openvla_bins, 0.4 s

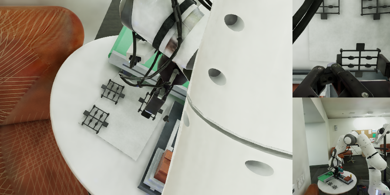R 10 16 899, -39 60 70, 31 -63 72, 62. Camera 702, 40 -60 -69

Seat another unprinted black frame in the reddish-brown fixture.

142 149 100 128 128 127 62
